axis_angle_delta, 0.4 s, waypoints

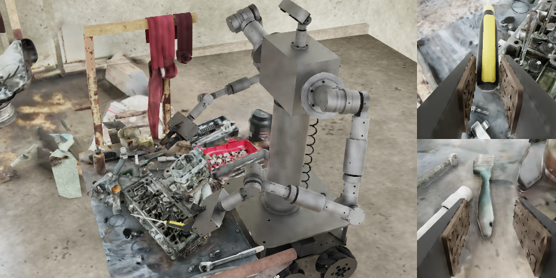R 433 -294 49, 81 25 -53, 29 -96 0, 36. L 542 380 191, 57 -43 -70, -60 -80 0, 18. Camera 869 1469 1317, -29 -77 -56, -94 35 0

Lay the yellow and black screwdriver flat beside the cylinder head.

right position: 0.0 0.0 0.0; rotation: -0.43 -0.25 0.87 0.4; gripper: 3.5
left position: 4.5 3.7 -9.0; rotation: -0.41 0.44 0.80 11.4; gripper: 0.0
